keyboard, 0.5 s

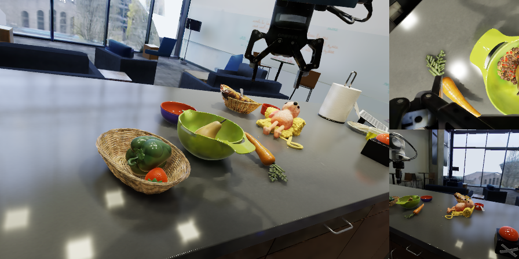R 195 68 503, 9 99 -7, -97 10 23, 87. Camera 314, 9 39 92, 97 -23 0

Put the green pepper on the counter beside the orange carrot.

> a50 f21 s14 i1 e6 j1
